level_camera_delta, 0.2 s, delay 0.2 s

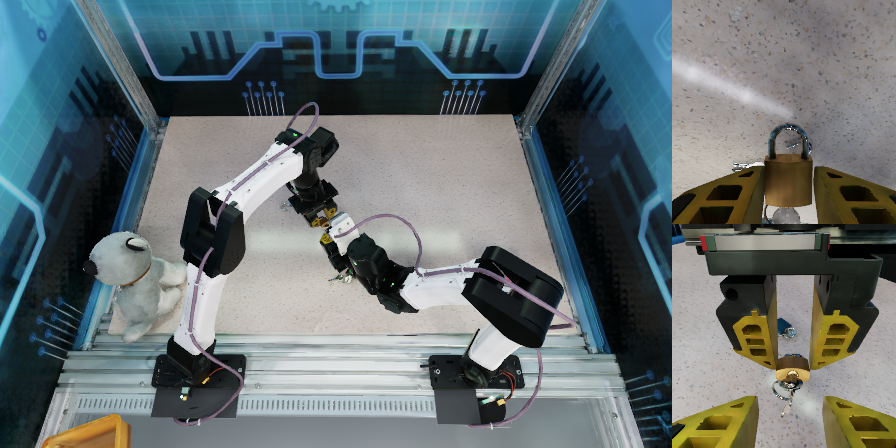R -14 830 466, -49 33 81, 82 -13 56, 30. L -41 847 514, 21 97 -12, 83 -12 54, 24. Camera 949, -1 86 51, 100 1 0

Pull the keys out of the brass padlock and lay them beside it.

R493510517499500498501 L500500500500500500476
